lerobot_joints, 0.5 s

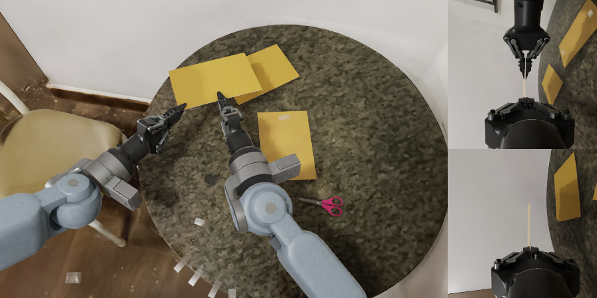R joints -41 75 -12 100 108 22 26, 615 48 155, 91 37 -20, -19 -8 -98, 2. L joints 10 -26 56 -103 12 5 -22, 579 123 156, 81 -57 -12, -20 -8 -98, 2. Camera 151 0 910, 41 3 -91, 8 -100 0
{"right_j1.pos": -41.4, "right_j2.pos": 74.7, "right_j3.pos": -12.5, "right_j4.pos": 100.4, "right_j5.pos": 107.9, "right_j6.pos": 22.4, "right_j7.pos": 25.6, "right_grip.pos": 2, "left_j1.pos": 9.5, "left_j2.pos": -26.2, "left_j3.pos": 56.4, "left_j4.pos": -102.9, "left_j5.pos": 12.4, "left_j6.pos": 5.1, "left_j7.pos": -22.1, "left_grip.pos": 2}

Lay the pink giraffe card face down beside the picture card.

{"right_j1.pos": -40.9, "right_j2.pos": 72.7, "right_j3.pos": -14.2, "right_j4.pos": 99.3, "right_j5.pos": 110.9, "right_j6.pos": 20.1, "right_j7.pos": 23.7, "right_grip.pos": 0, "left_j1.pos": 11.4, "left_j2.pos": -17.6, "left_j3.pos": 57.1, "left_j4.pos": -110.8, "left_j5.pos": 10.0, "left_j6.pos": 5.9, "left_j7.pos": -23.2, "left_grip.pos": 34}
